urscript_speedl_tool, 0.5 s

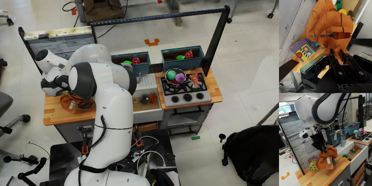R -370 1105 710, 18 98 7, 59 -5 -81, 23. Camera 1271, 0 84 54, 100 0 0

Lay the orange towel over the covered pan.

speedl(in_tool([-0.006, 0.001, 0.028, 0.00, 0.00, 0.00]), a=5)
rq_move(254)
